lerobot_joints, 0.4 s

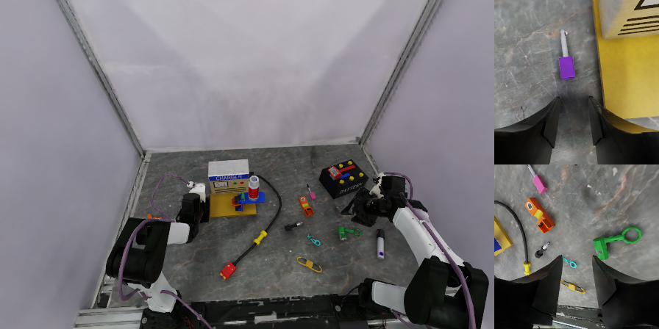R joints -17 71 47 -37 -18 23, 281 -323 119, 54 16 -82, -44 -78 -44, 42. L joints -11 96 33 27 -8 -2, 386 256 21, 80 -2 -59, -6 -100 -5, 42. Camera -123 67 893, 65 -2 -76, -5 -100 -2
{"right_j1.pos": -17.0, "right_j2.pos": 71.2, "right_j3.pos": 47.5, "right_j4.pos": -36.8, "right_j5.pos": -17.5, "right_j6.pos": 22.7, "right_grip.pos": 49, "left_j1.pos": -10.8, "left_j2.pos": 96.5, "left_j3.pos": 32.6, "left_j4.pos": 26.8, "left_j5.pos": -8.3, "left_j6.pos": -1.7, "left_grip.pos": 48}

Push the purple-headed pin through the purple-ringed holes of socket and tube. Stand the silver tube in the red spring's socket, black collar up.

{"right_j1.pos": -24.6, "right_j2.pos": 82.1, "right_j3.pos": 56.1, "right_j4.pos": -48.8, "right_j5.pos": -13.9, "right_j6.pos": 6.5, "right_grip.pos": 50, "left_j1.pos": -10.7, "left_j2.pos": 98.1, "left_j3.pos": 35.4, "left_j4.pos": 29.2, "left_j5.pos": -11.4, "left_j6.pos": -4.2, "left_grip.pos": 47}
